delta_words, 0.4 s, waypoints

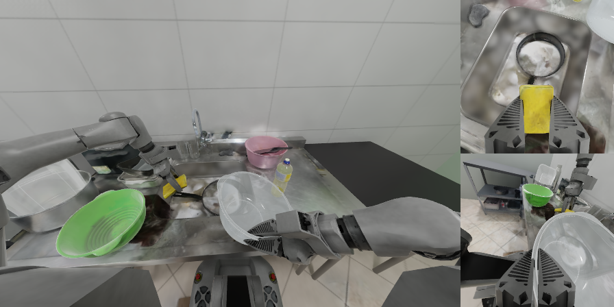R 54 428 184, -70 67 25, 13 -22 97, 8. L -267 492 468, 26 96 11, 37 1 -93, 73. Base. Camera 718, 0 55 84, 100 1 0

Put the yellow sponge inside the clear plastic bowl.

R left 24 down 7 away 33 close 8 L left 7 up 3 near 4 tipnear 1 cw 2 close 1 B500500501
